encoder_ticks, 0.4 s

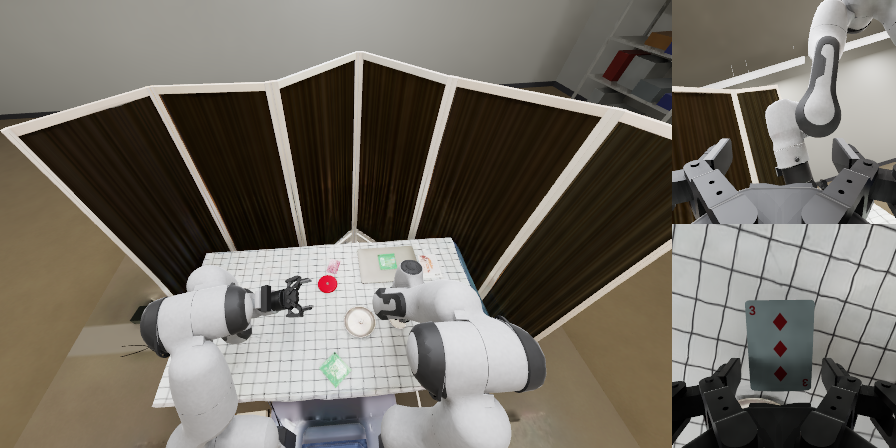R joints -22 6 20 -148 -4 153 29, 446 -258 98, 0 0 -100, -95 -30 0, 70. L joints 3 24 11 -137 -87 58 133, 421 83 299, -1 -91 42, -95 -12 -28, 85. Camera -40 -45 1158, 68 3 -73, 2 -100 -3
1793,2112,2280,366,2000,3788,2382,70,2080,2326,2174,485,1059,2705,3556,85

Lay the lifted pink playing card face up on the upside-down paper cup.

1794,2061,2285,368,2039,3739,2356,85,2080,2326,2174,485,1059,2705,3556,85
